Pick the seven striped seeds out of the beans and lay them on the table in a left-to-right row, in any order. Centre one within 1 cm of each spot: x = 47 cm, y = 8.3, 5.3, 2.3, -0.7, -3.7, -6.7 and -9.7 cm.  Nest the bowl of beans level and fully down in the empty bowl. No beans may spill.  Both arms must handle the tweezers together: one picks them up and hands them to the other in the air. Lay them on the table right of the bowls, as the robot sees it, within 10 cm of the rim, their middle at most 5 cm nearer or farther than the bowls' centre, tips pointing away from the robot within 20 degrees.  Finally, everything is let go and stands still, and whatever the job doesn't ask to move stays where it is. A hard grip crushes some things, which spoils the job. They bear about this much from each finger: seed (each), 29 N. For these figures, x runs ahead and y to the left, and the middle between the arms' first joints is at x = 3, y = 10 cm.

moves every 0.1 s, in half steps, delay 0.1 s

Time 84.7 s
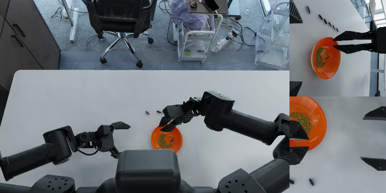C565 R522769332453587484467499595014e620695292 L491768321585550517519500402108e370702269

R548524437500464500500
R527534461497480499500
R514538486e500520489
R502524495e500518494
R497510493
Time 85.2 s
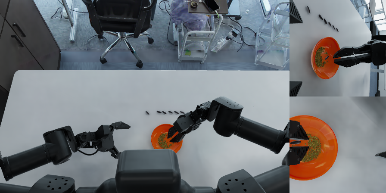C565 R531775322458587475449499586014e624694285 L491768321585550517519500402108e370702269

hold
hold
hold
R500514500
R500528500
R501536497
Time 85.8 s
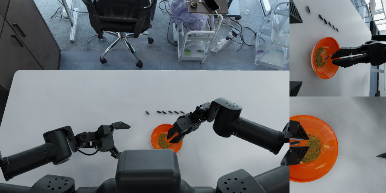C565 R531777322458587475449499586014e624696285 L491768321585550517519500402108e370702269

R500534496
R499528498
R499522498
R499514498
R499510498
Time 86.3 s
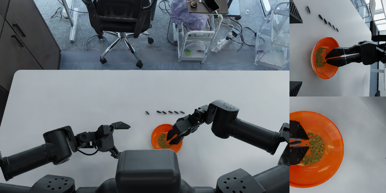C565 R531784322458587475449500586014e623698285 L491768321585550517519500402108e370702269

R499506498501500502493
R499504498501500502493
R504502499500500500495
R504502499
R504502499
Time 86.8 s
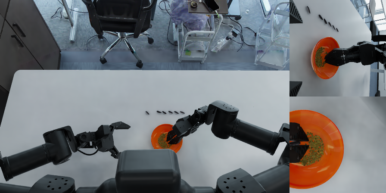C565 R530784322457587475448499586007e623698285 L491768321585550517519500402108e370702269

R504502499
R502484499499504498500
R502464499499508498500
R502432506502524499500
R506412509503538497500
R534424514505542496500
R556444521506540498500
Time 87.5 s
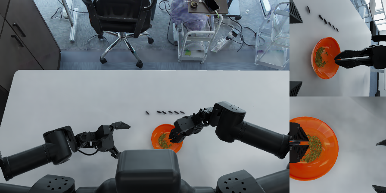C565 R532772322454588484468501595007e627692279 L491768321585550517519500402108e370702269

R557472518503530497500
R540486514501518497500
R518492508500508500500
R507494506
R500496504
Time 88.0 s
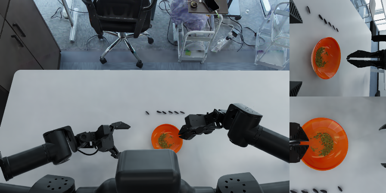C565 R542767325454589494487500599007e631684270 L491768321585550517519500402108e370701269

R499496503
R499496503
R499498503
R499498503
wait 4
R486502514500508500500 L482500499495494504460
R473506528500514500500 L463500500492488507460
R446510554500524500500 L431498500486478514460
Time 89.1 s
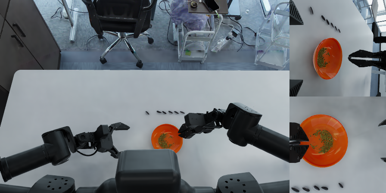C565 R541767327454589496491500600007e630685273 L488769321584552518522497403096e369699267

R430514573500536500500 L407498499481468518460
R416514586502540499500 L392496499479464523460
R411516590502542499500 L388496496477462524469
R407516591501540502500 L384492497479462523483
R409520589499540503500e396590579 L384494497477462524494
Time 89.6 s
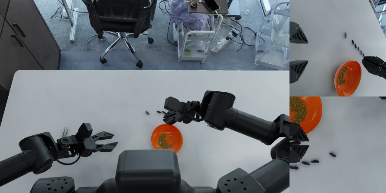C565 R523771348456589514527498596007e617698294 L462769320565571529553486416034e366680253

R420538575499538503500e400588556 L383494500477460524500e511422459
R426554558497532503500 L383492500480462525500e513426469
R461564527496518501500 L379500495478462526500
R483560500 L382498496477462524500
R501546491 L377496500477462524500
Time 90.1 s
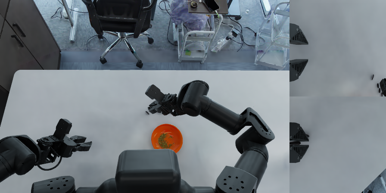C565 R508781365460588526551498586007e598715305 L431769318536589529582485445031e368663242

R501530491 L377494505478462526500
R500514496497500499509 L381500505478460526500e504476520
R500508496497500499509 L389506502477460524500e502482532
R498504494498498501507 L413536498481472518500
R499504496 L440560501489484511500
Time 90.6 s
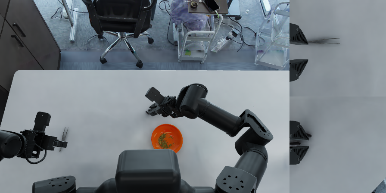C565 R508786364460588524551499586014e598716304 L402770317507598517598497480031e369658244

L472560494494492502500
L490546496
L501524497
L501508497
hold
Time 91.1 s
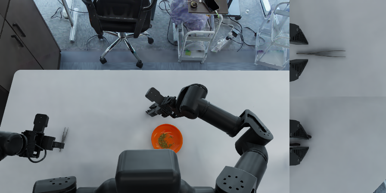C565 R508786364460588524551500586015e598716304 L397780317504599514599498485031e367664249

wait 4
L504516500501502502500
L508528503499504503500
L511532500
L504526500
L502522499
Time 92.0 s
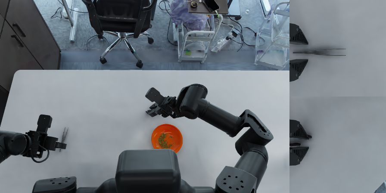C565 R508787364460588524551500586015e598716304 L397785317503599513599500484031e367667251

L501522497
L500512500499500498469
L502504499499500498469
L502500499500500500479
hold
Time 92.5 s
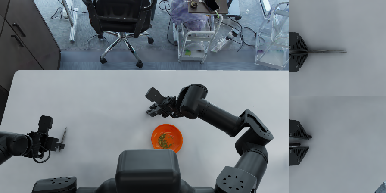C565 R508786364460588524551500586015e598716304 L397788318503599513599499484005e366669252

hold
hold
R500484500 L504482499
R500468500 L506462500
R499454503491506515519 L536444514504502483496
R496450501482510531519 L569440522504504466496
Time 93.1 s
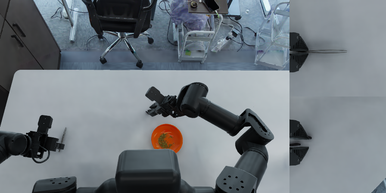C565 R507783363458588522551503586017e599715304 L400784317506599513599496484005e367667251

R504454505477514539514 L593446527504502455496
R506460498473514541505 L605452531506502450496
R505458491473516541500 L610456531505502448496e497514514
R501454487473516541500 L611458529502502447496e496522521
R499456481472514542500 L610460527502502447496
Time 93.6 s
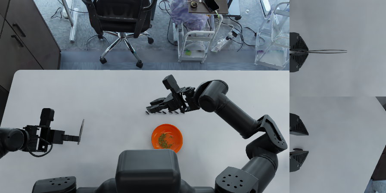C565 R506769362430571511552540576033e607714297 L426771323548586515587455480005e367668251

R498456479472514542500 L609460525502502447496
R500460478473514541500 L611460524502504447496
R499460477473514541500 L611460524502504447496
R499462477472514542500 L611460524501502448496
R499462477472514542500 L611460524501502448496
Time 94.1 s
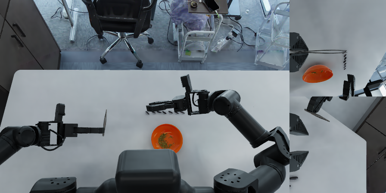C565 R504757357410544506539571558033e613715289 L453760329581557515559422477005e366680258

R499464477472514542500 L613460523502502447496
R498462475472512542500e504528455 L611460524502502447496
R497466476472512537500e500528457 L603464521501502450496
R495468478476512536500 L594466520501502454496
R495478483483506526500 L566478514500502468496e541584516
